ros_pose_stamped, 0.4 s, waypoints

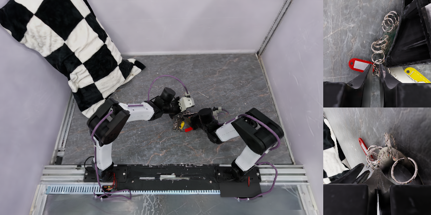R 296 -82 15, 73 37 -57, -52 -24 -82, 0. L 314 -61 36, 28 -75 -60, -96 -23 -16, 9. Camera -167 14 956, 48 3 -88, 1 -100 -3
right_pose: {position: {x: 0.2964, y: -0.0823, z: 0.0154}, orientation: {x: -0.750, y: 0.473, z: -0.238, w: 0.396}}
right_gripper: {position: 0.0000}
left_pose: {position: {x: 0.3138, y: -0.0606, z: 0.0364}, orientation: {x: 0.682, y: -0.581, z: 0.389, w: 0.216}}
left_gripper: {position: 0.0092}

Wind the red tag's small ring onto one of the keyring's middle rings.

right_pose: {position: {x: 0.2912, y: -0.0869, z: 0.0052}, orientation: {x: -0.761, y: 0.475, z: -0.230, w: 0.377}}
left_pose: {position: {x: 0.3169, y: -0.0500, z: 0.0298}, orientation: {x: 0.744, y: -0.604, z: 0.266, w: 0.104}}
left_gripper: {position: 0.0089}
